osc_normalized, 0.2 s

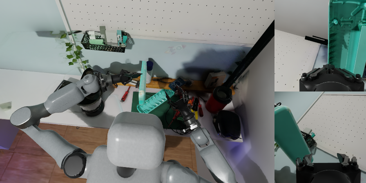R 432 -202 368, 72 59 37, 34 -76 56, 72. L 496 -27 394, 34 -94 -1, -25 -8 -96, 2. Camera -114 -40 1119, 56 3 -83, 9 -100 2

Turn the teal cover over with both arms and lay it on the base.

[0.010, 0.090, 0.001, 0.009, -0.130, -0.005, -0.56, 0.006, -0.038, 0.086, -0.212, 0.046, 0.068, 1.00]
